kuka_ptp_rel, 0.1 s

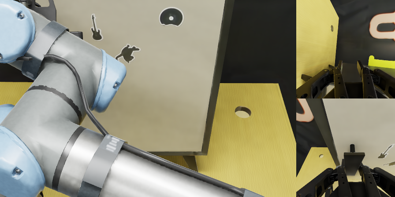R joints -18 -109 -60 -78 45 59, 515 234 526, 76 4 -64, 5 -100 -1, 32. L joints -66 -115 -155 79 82 -91, 487 353 215, 94 28 -20, 18 9 98, 40. Camera -110 38 1013, 70 1 -72, 2 -100 0

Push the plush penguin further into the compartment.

R: GRIP(5.8)
